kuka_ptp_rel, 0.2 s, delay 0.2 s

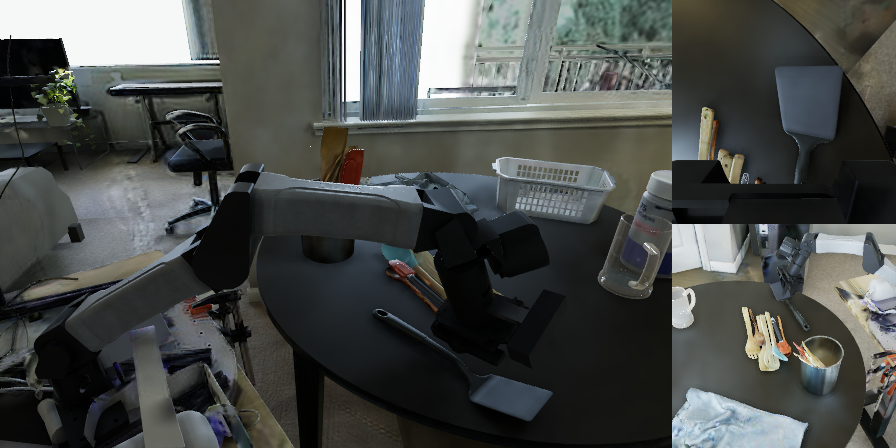R joints -42 150 143 -60 -8 50, 458 -337 64, 39 -16 -91, -92 -3 -39, 38. Camera 4 -559 498, 59 67 -45, 74 -67 -1

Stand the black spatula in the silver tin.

PTP_REL {A1 0.05, A2 0.33, A3 0.77, A4 -0.57, A5 0.18, A6 0.11}
GRIP(38.2)
